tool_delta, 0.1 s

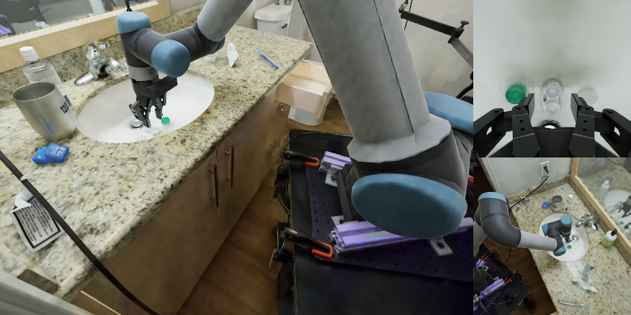R -258 463 615, -7 100 2, -47 -1 -88, 46. Camera 372, 3 72 69, 100 -4 0

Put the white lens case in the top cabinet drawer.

R498498519499500499499
